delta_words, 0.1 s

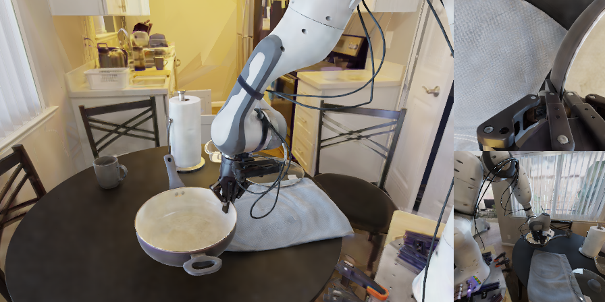R -4 502 701, -14 99 -6, -81 -15 -56, 5. Camera 600, 0 42 91, 100 1 0

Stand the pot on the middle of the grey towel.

R right 14 down 2 away 36 tipnear 2 ccw 14 tipright 1 close 5
